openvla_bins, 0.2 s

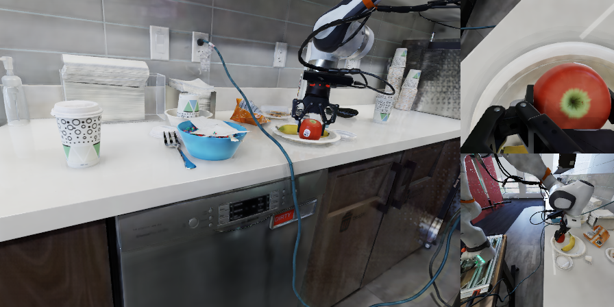R 255 -67 853, -14 98 13, -97 -16 17, 69. Camera 247, 9 -93 -35

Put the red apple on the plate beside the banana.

128 127 128 128 128 128 255
